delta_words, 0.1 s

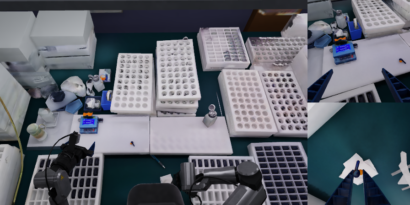R 123 1275 200, -15 99 5, -54 -4 -84, 18. L -345 1084 380, 19 57 80, 97 0 -23, 101. Camera 1302, 1 87 50, 100 -2 0

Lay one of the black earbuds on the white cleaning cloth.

R right 1 down 3 away 2 cw 1 close 6
